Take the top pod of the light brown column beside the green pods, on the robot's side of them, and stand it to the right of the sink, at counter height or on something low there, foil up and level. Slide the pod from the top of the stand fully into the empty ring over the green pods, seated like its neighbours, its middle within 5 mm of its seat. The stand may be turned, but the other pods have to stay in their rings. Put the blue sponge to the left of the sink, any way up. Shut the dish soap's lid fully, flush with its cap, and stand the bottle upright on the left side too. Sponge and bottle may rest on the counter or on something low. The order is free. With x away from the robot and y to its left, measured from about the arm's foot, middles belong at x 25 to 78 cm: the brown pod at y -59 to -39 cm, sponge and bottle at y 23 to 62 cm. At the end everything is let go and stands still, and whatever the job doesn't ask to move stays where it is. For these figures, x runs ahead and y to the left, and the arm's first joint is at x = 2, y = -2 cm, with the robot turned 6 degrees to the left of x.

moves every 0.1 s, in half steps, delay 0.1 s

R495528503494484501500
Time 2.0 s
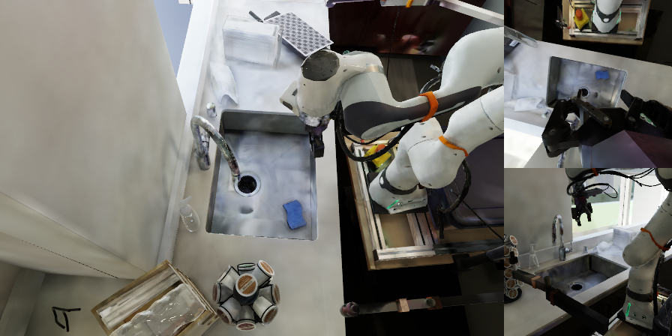C563 R541703371514598513511512401089e651635372

R491556505487470500500
R484590507479450501500
R480612509473440501500
R479624506470432502500
R479628504468430502500
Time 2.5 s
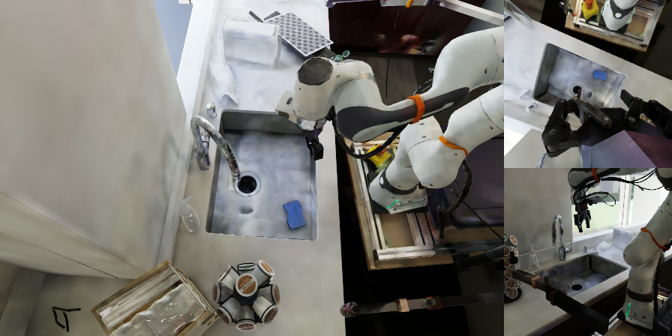C563 R539715373512599508533504406089e650635374

R480626502468428502500
R478624502466428504500
R476624501466428504500
R475624503466428504500
R473626501468428502500
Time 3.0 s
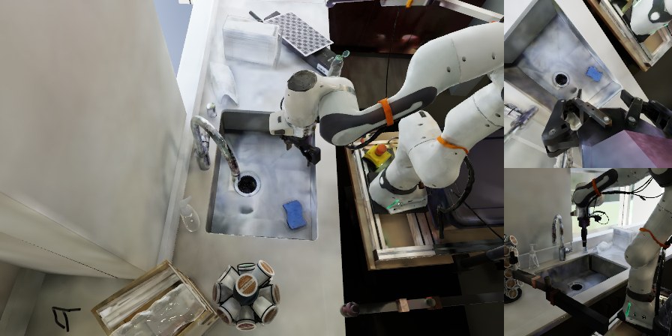C563 R536738375511599494571488430089e642634379

R472628503469428503500
R472638500469428503500
R472648500469428503500
R478666498472430503500
R481680498473432504500
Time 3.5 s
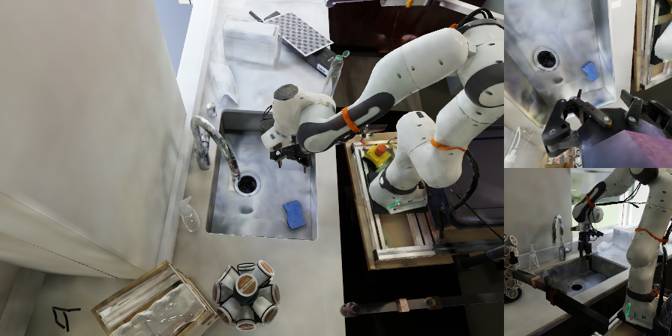C563 R534765375517596479595478476089e620635378

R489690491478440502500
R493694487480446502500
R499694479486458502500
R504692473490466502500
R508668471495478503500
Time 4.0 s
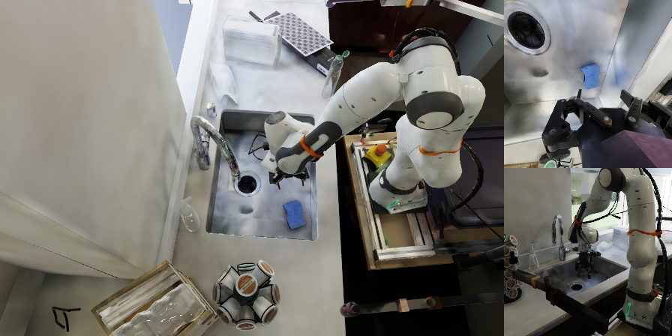C563 R537799371524593473597478509089e592643370

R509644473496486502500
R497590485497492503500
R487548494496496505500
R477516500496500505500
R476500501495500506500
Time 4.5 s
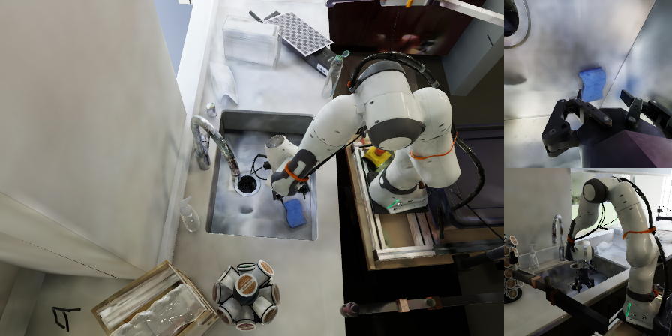C563 R541818368527593474596476515089e577654366

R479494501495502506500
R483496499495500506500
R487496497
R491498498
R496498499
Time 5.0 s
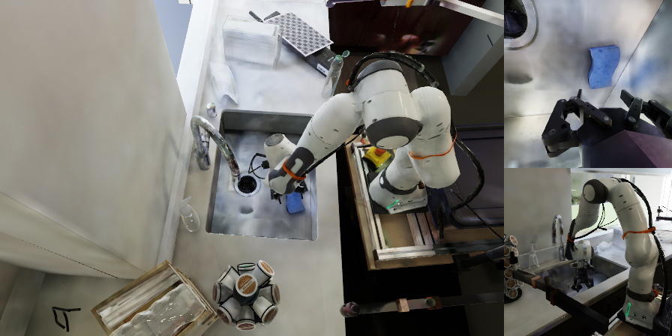C563 R538817368525593472597479515089e576654367

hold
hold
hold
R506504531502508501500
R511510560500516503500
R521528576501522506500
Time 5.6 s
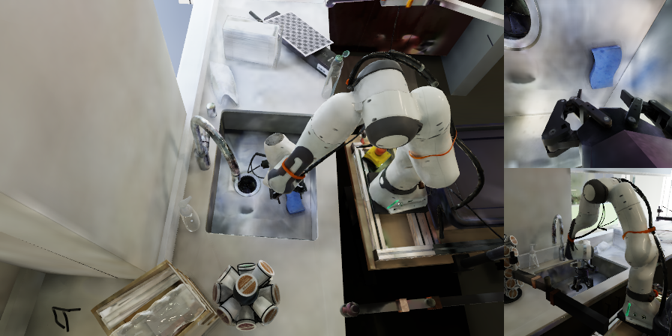C563 R537817370522593472597481513089e575655368

R530544581499522504500
R534566548500514503500
R532582511501508498500
R526580487
R519574477
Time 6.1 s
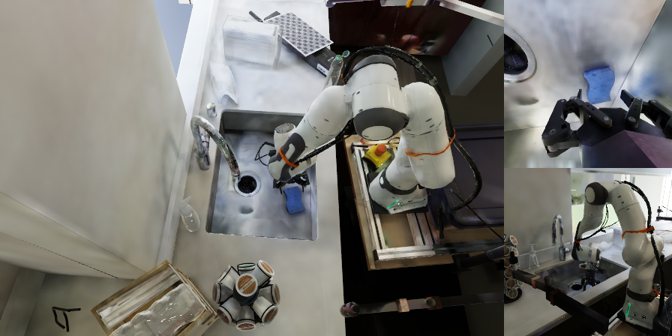C563 R541824379516594469599484502089e572658374

R507554485
R499534494e478528511
R495520503e487516513
R495512506
R498508509
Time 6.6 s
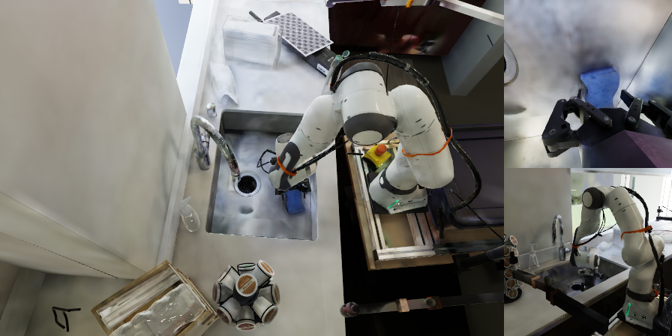C563 R543831376517594469598483502089e567663375

R501508506
R502508504
R502508501
R502506501
hold
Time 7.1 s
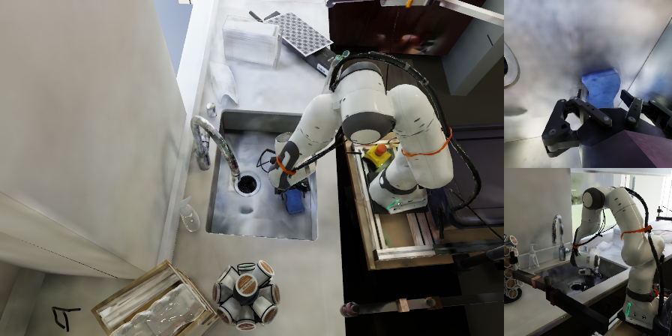C563 R543832377517594469598483503089e567664376

hold
hold
hold
hold
R500496500500500500460
R500496500500500500460
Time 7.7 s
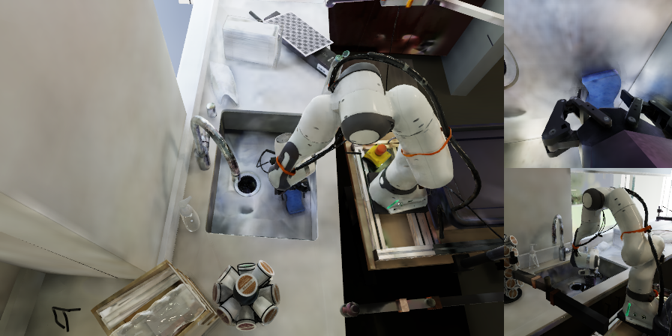C563 R543833377518594470598482504086e567665376

R500496500500500500460
R506498499500500500460
R513502497500500497460
R513502497500500497460e503498515
R508472493500500497460e521476509
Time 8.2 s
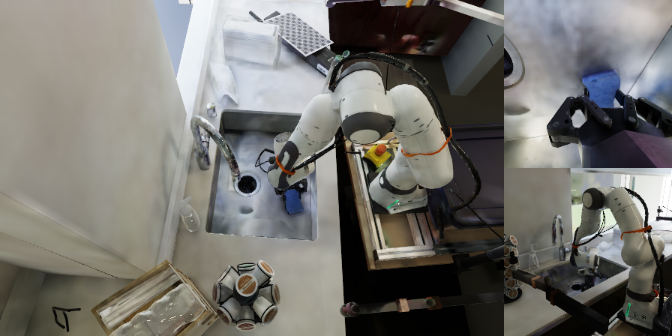C563 R542832377517594470599483504066e568663376

R502444491
R499394473
R493346451
R496310432
R503292420
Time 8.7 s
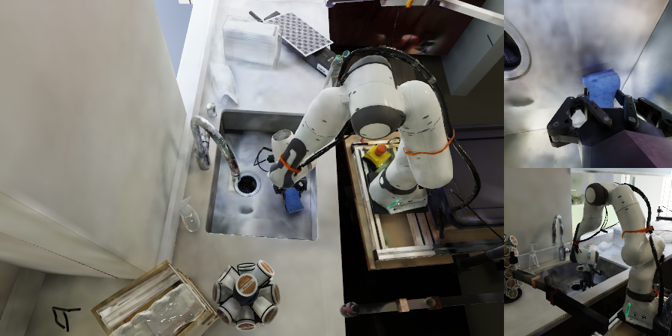C563 R539820374519594471598482504066e577655375

R512288412
R520292408497504503490
R527308396497508503490
R533320385497510503490
R542350365496516505490
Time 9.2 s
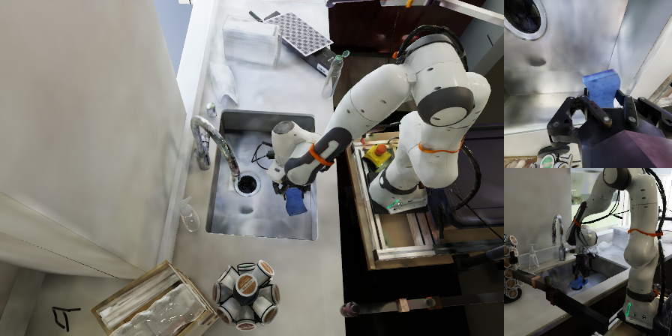C563 R538789360517594471598483502066e602638372

R549374347498520506490
R560412330498524509490
R565442321498528509490
R564470318497532510490
R562490321497536510490
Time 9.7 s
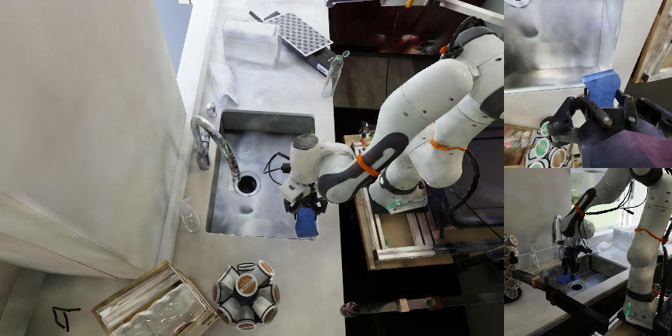C563 R545771328509595470598487488066e625633370

R554522341497532510490
R546546363497528507490
R534576404497518503490
R519600438498512499490
R506598467500506497490
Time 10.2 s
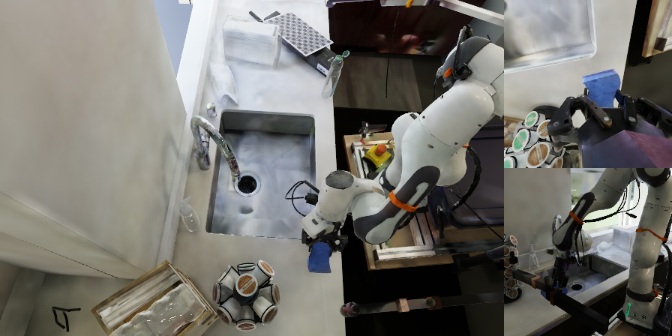C563 R554776305499595468596492474065e626633365

R494584479
R487554482
R487528482
R488510480
R491500482496498505490
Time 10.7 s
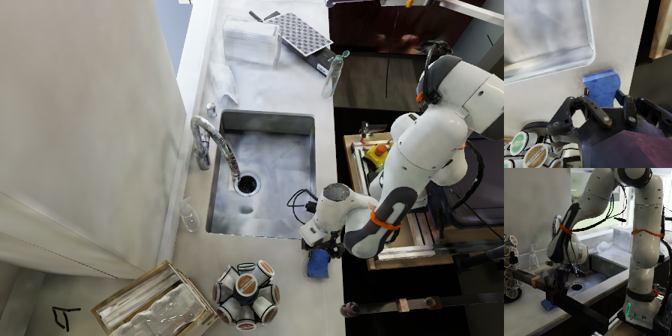C563 R555789304501595470595490471065e613636357

R493496484496498505490
R494496485
R497498487
R499500492
R498502496
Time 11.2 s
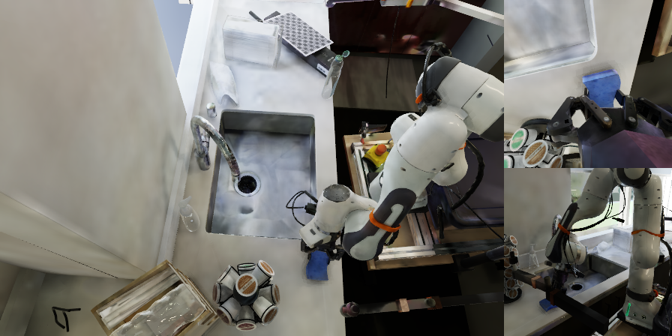C563 R554788302499595468596491472065e612637356

hold
hold
hold
hold
hold
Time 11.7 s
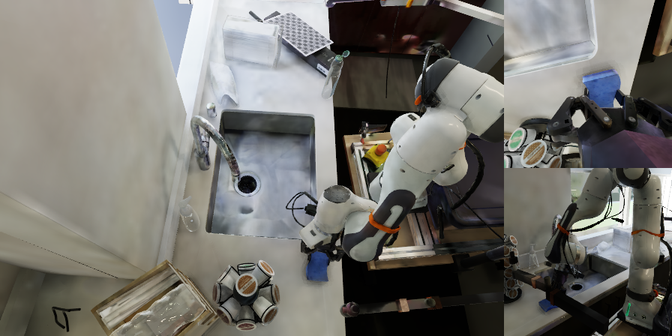C563 R554788301499595468596492472065e612637356

hold
hold
hold
R503498500500500500524
R502498501500500500524
R502498501500500500524
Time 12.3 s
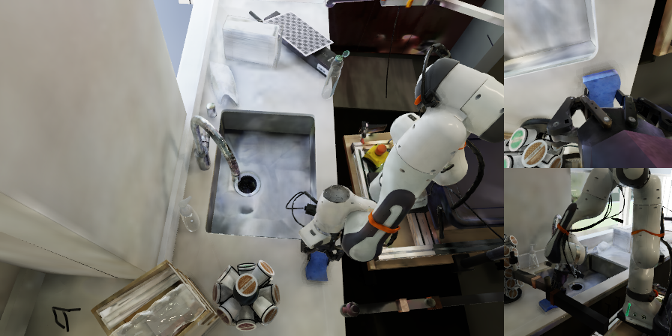C563 R554788302499595468596492472069e612637356

R502498501500500500516
R500470500500500500507
R500442500
R490394500496506502481
R487352500492512504481
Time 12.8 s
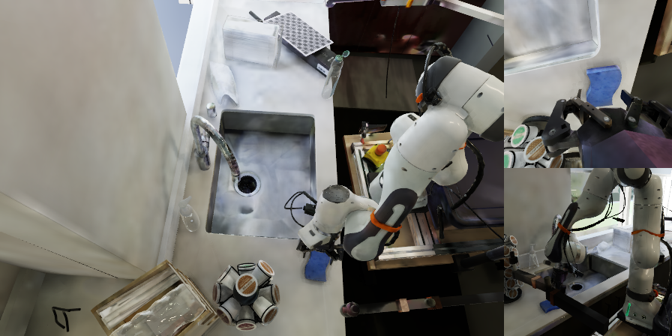C563 R552784300498595468596493473086e616636359

R475328506484522510484
R463320514480530515494
R451326520478536518500
R444336522475540518500
R437344518474542520500
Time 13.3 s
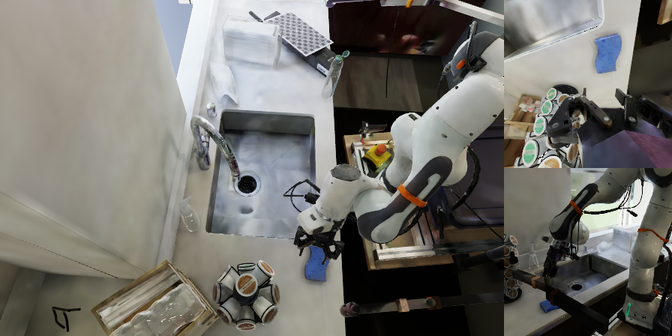C563 R541756297484589458592498460069e634633370

R433350516472544519500
R426350509471546520500
R418348503470546522500
R414352489475540518500
R414358477479534516500
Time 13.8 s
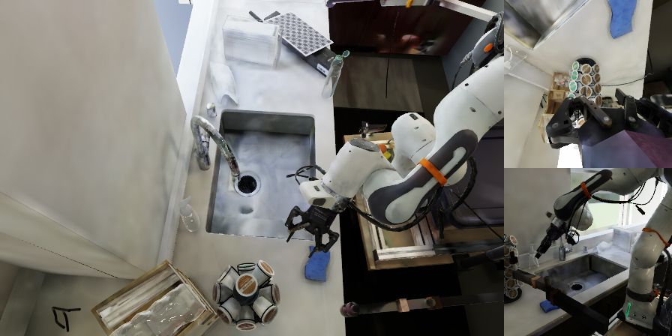C563 R527727298460576449579501439069e647635376

R424382467487524510500
R433406462493516505500
R454448474498510499500
R471482485501506496500
R484504495502504494500
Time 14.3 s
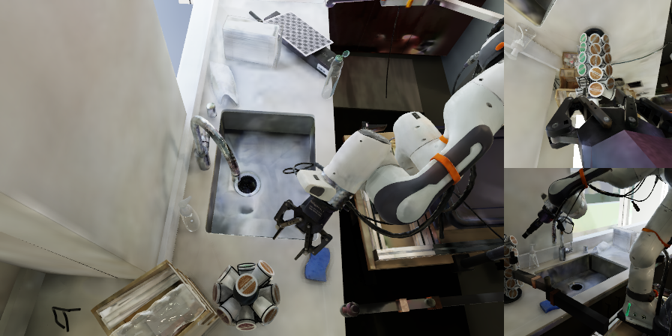C563 R516705292448568448571501430069e649635374

R490512500504504495500
R493510499504502495500
R496508499504502495500
R496506499
R497504500
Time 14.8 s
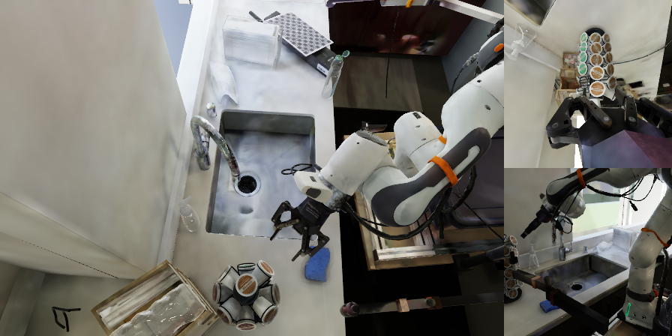C563 R514706292448569449570501429069e648634372

hold
hold
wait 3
R485510483
R471522466500502500500
R455534451
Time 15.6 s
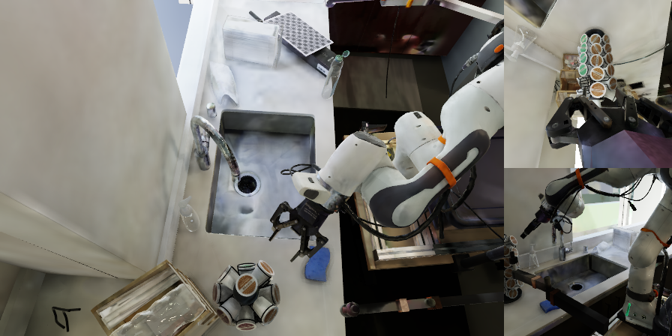C563 R514707291449570450570500429070e646634371

R440542441
R439540448
R444534458
R459520475
R473508486
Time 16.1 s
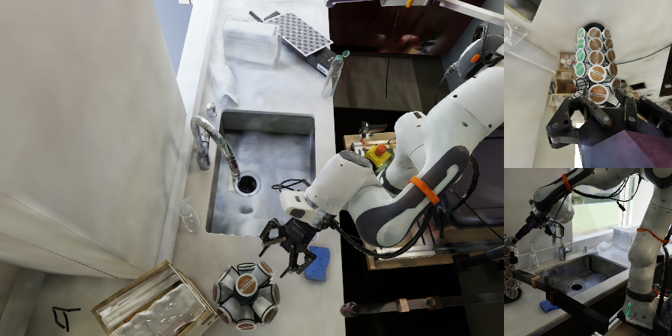C563 R507714283450571450570499429070e634633366

R484498495
R490494500
R493494502
R495498503
R497500503
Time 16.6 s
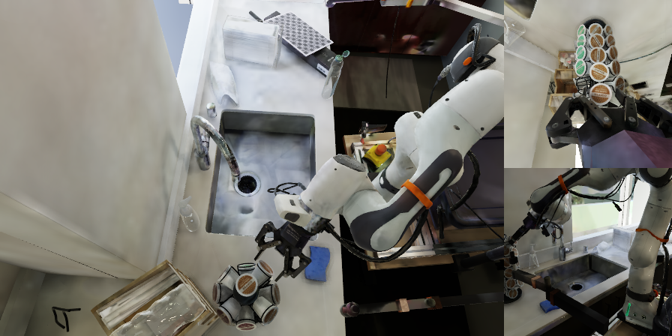C563 R504714281449570450570499428070e630633365

hold
hold
R502504501
R502504501
R503502503
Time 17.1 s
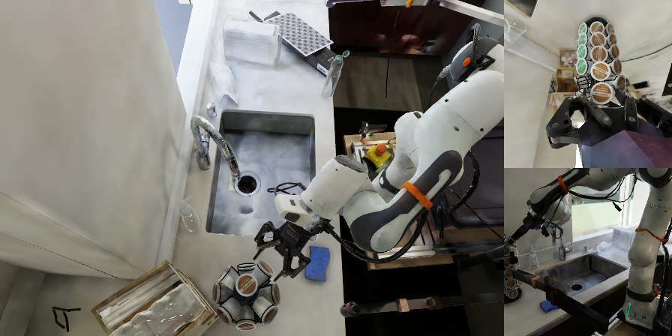C563 R504714282448570450569500428070e630633365

R503502503
hold
hold
hold
hold
hold
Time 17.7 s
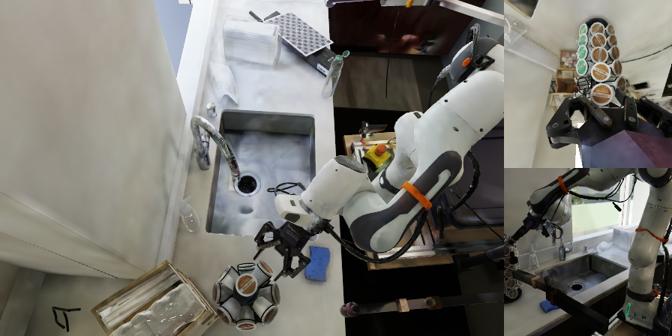C563 R504714282448570450570500428070e630633365

hold
R503498500500500500460
R503498500500500500460
R503498500500500500460
R503496500500500500460
R503498500500500500460
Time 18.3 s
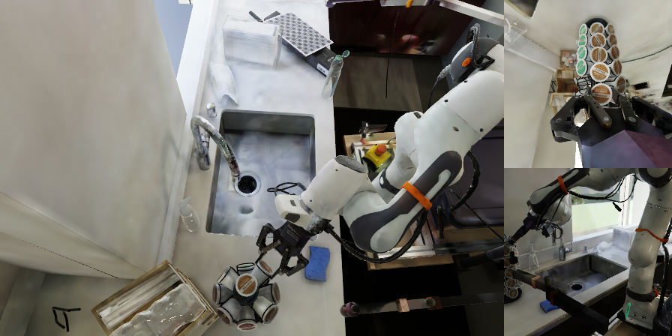C563 R504714282448570450570500428050e630633365

R503498500500500500460
R516490513500500500460
R528482525
R540474537
R547470543
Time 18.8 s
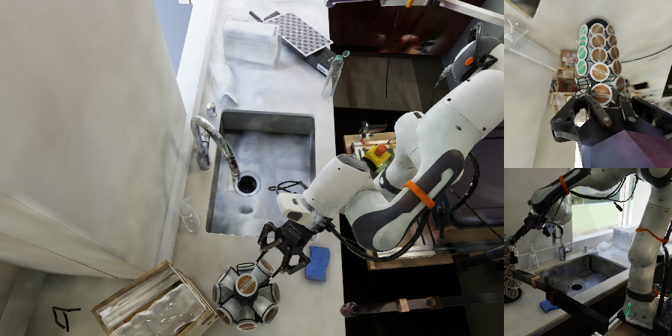C563 R505713283448570451569501428050e633633366

R554468548
R554466551
R565462563
R575456573497502495490
R574470606500506487490
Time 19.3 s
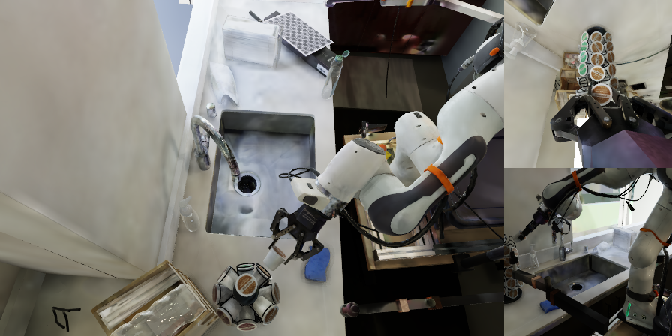C563 R514707291447569451570503429050e646635370

R570486636504510483490
R555512670511514473490
R543532689515518469490
R535546695516520464490
R531552694517520463490e533516481
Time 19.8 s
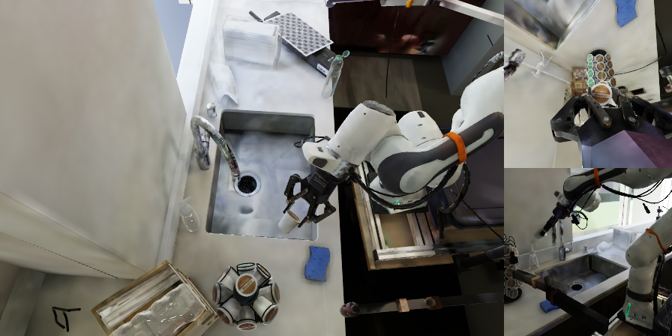C563 R523707316454577457567498426050e665640374

R528552692519520461490e509504479
R525552689517522460490
R522550687517522460490
R519548687517522460490
R516544687517522460490
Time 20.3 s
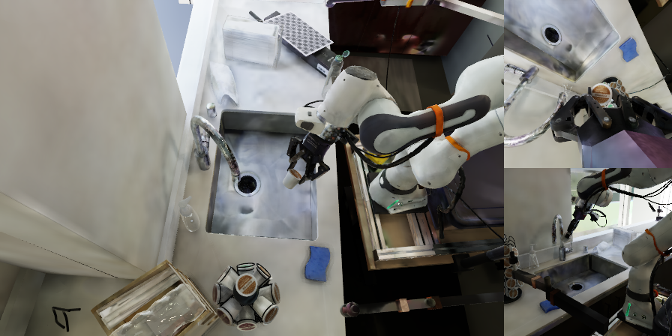C563 R529718352468590471557494418050e668642370

R510544688517520460490
R508544691517520460490
R507546693518518458490
R505548694517518457490
R506548697517518457490
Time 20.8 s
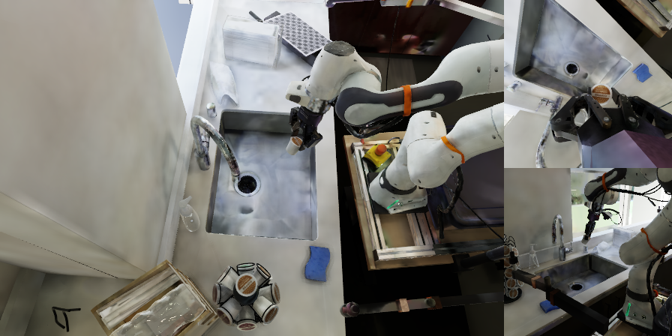C563 R534728389487598487544494410050e656637367

R504548699517518457490
R505548701517518457490
R505550701517518457490
R506550703515518456490
R506552703514518457490
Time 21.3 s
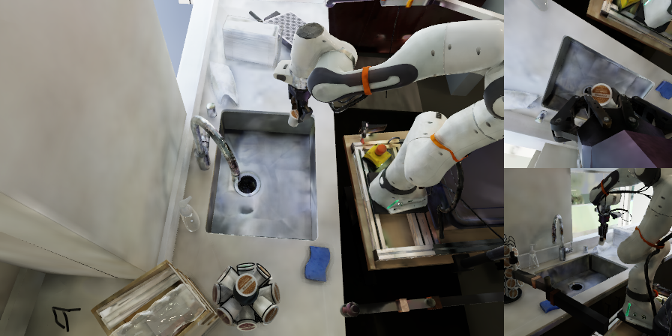C563 R538736420506600497534496406050e637633372

R508554704515520459490
R506562703517520460490
R509570700516520461490
R511588691515518466490
R512604682511518470490
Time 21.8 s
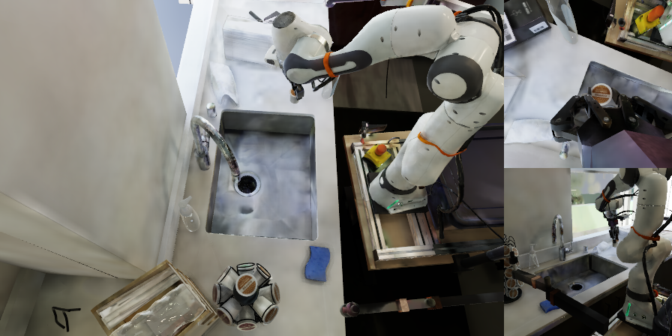C563 R542748457528596506525499403050e612637386

R513626665509514479490
R511644652507510485490
R507646616505504491490
R503642585503502493490
R499610556504500495490
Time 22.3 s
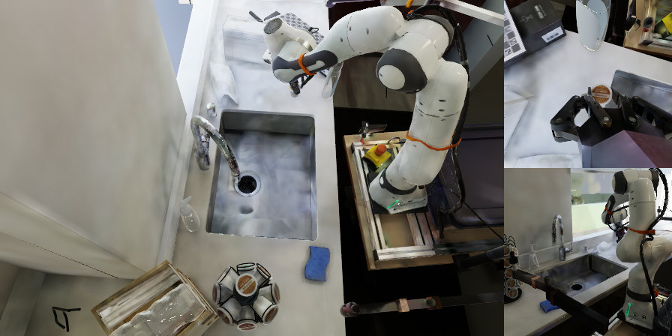C563 R545770477535593506519499402050e596646399

R495580537
R495544529
R496518527
R497504526
R500504523
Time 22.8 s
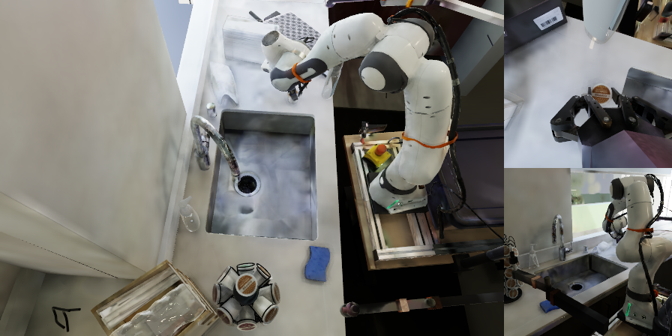C563 R544782480536593507520499402050e589652404

R501506521
R501506521
R502506520
R502506517
R502504510
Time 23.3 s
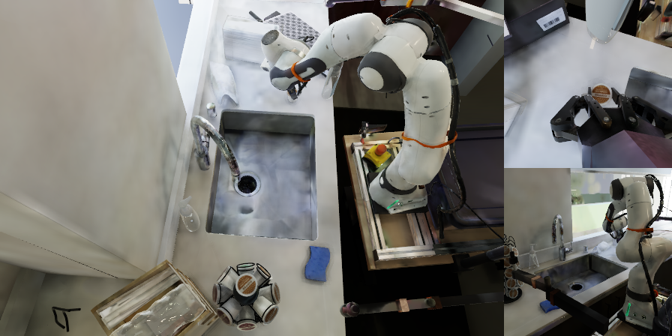C563 R544782482536593507520500402050e589653405

R502504504
R501504498
R503504497
R504504495
R504504495
R504504495
